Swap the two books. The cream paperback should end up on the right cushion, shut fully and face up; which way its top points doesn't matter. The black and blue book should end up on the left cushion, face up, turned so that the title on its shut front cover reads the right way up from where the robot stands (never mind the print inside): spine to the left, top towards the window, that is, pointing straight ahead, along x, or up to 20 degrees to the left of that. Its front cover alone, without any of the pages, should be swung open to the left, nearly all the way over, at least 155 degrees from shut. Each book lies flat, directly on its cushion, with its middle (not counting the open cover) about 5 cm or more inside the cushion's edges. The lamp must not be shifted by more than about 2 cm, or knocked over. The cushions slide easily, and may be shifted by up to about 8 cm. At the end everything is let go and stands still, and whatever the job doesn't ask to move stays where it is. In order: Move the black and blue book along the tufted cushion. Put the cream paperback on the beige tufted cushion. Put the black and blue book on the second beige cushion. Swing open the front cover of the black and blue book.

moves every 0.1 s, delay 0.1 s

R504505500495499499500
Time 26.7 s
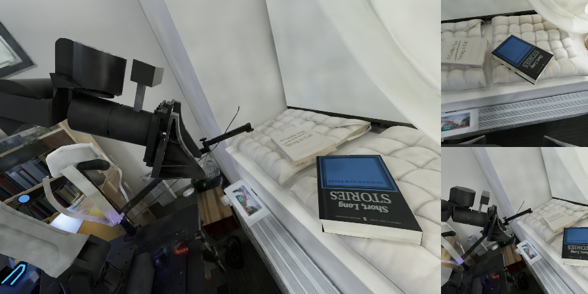C526 R477540317573566518522502403074

R508510500491497497500
R513519499485496496500
R513531497480495498500
R512544494475495501500
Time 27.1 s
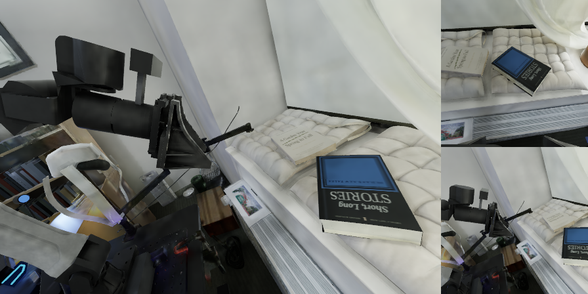C526 R481537318579559517525494403074

R514550492471495501500
R514551491470496500500
R513550490469496500500
R512550489468496500500
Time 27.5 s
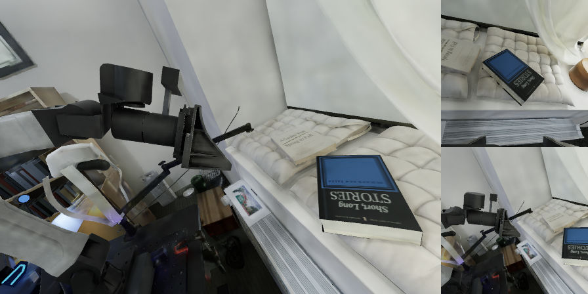C526 R489545320584554509529471409074

R512549489467496501500
R511550488467495501500
R510550488467495501500
R509550488466495501500
